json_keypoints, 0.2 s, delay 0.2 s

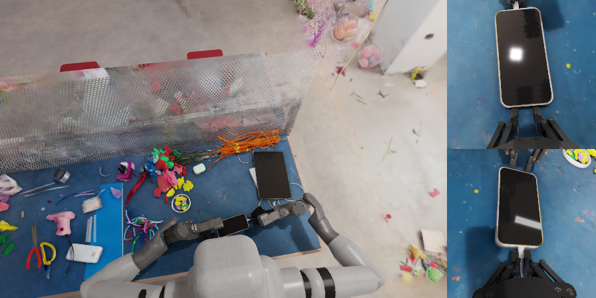R 274 -117 20, 0 79 -61, 92 23 31, 8. L 242 59 15, 10 -54 -84, -98 -18 0, 23. Camera 45 7 1249, 44 -3 -90, -10 -99 -2
{"right": {"points": [273.2, -211.8, 93.0, 260.9, -119.9, 15.6, 286.6, -113.5, 24.1]}, "left": {"points": [229.9, 123.3, 115.1, 221.1, 54.9, 14.6, 263.1, 62.5, 14.8]}}

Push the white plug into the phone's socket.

{"right": {"points": [272.5, -211.4, 92.9, 254.2, -120.9, 13.5, 292.4, -111.4, 26.2]}, "left": {"points": [228.3, 124.2, 115.7, 219.4, 55.2, 15.6, 261.0, 62.7, 15.7]}}
